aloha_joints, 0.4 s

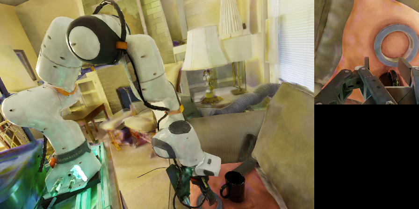R joints -39 51 11 -130 29 190 -54, 412 -254 221, 14 -2 -99, 15 99 0, 50. Camera 190 -641 801, 28 90 -33, 90 -37 -24
[-0.689, 0.889, 0.192, -2.274, 0.501, 3.308, -0.938, 0.56]

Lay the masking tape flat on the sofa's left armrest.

[-0.713, 0.974, 0.207, -2.212, 0.473, 3.335, -0.953, 0.56]
